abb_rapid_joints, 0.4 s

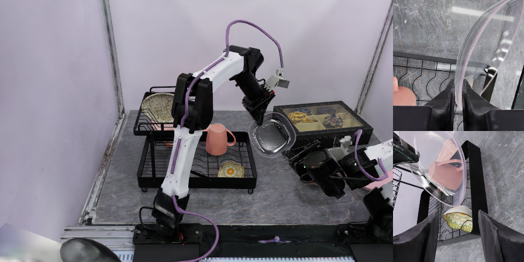R joints 89 59 24 -3 78 92, 161 -71 173, 98 16 -13, -2 -57 -82, 46. L joints -36 113 118 -74 29 36, 301 6 221, -5 -58 -81, -97 -16 17, 6. Camera -625 226 790, 83 -1 -55, 0 -100 0
T_ROB_R: MoveAbsJ [88.7,58.8,24.3,-2.7,77.9,92.5], vmax, fine, tool0;
T_ROB_R: g_MoveTo 45.6;
T_ROB_L: MoveAbsJ [-35.9,113.4,118.2,-74.3,29.5,36.2], vmax, fine, tool0;
T_ROB_L: g_MoveTo 6.1;

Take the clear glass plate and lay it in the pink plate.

T_ROB_R: g_MoveTo 45.8;
T_ROB_L: MoveAbsJ [-35.8,112.8,118.6,-74.2,29.2,36.4], vmax, fine, tool0;
T_ROB_L: g_MoveTo 0.0;
